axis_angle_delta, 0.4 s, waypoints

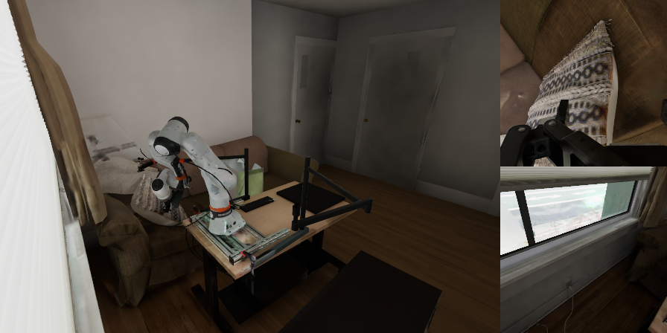R 137 -424 334, -37 -56 -74, 59 47 -65, 88. Camera 614 1090 1161, -57 -75 -35, -79 61 0

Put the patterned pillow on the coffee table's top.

position: 1.7 -5.9 -6.7; rotation: -0.99 -0.03 0.13 10.0
